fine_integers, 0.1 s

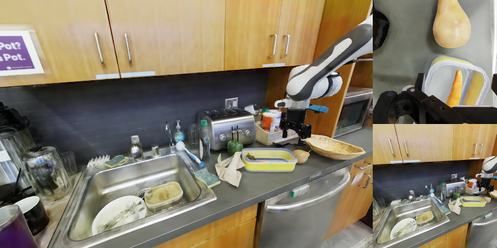R 431 -81 124, -5 1 -100, -98 17 5, 87. Camera -17 600 485, 89 -30 -34, -34 -94 -6
43134,-8062,12360,19938,-23796,-614,8700

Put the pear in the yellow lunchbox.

41648,-12346,13068,22141,-22294,-16,8720
